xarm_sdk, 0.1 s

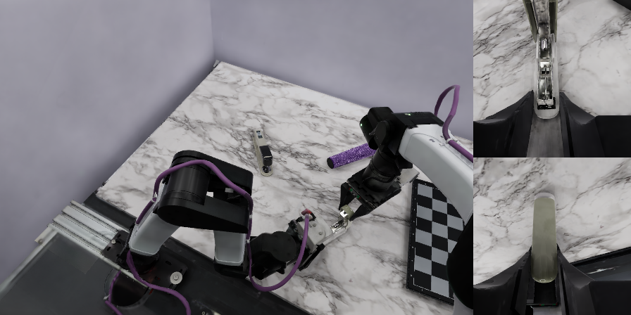R 301 -77 104, -4 1 -100, -50 -87 1, 29. L 236 -37 22, 82 -53 -23, -55 -84 -1, 29. Camera -111 -6 726, 54 29 -79, 47 -88 -1
right.set_servo_cartesian([300.9, -76.5, 103.5, 179.3, 2.1, -30.0])
right.set_gripper_position(289)
left.set_servo_cartesian([236.3, -36.7, 21.8, -176.4, -76.8, -36.6])
left.set_gripper_position(288)

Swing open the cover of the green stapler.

right.set_servo_cartesian([330.5, -89.7, 94.0, 178.9, 0.6, -30.9])
right.set_gripper_position(253)
left.set_servo_cartesian([236.6, -36.4, 21.2, -175.3, -76.9, -37.5])
left.set_gripper_position(0)
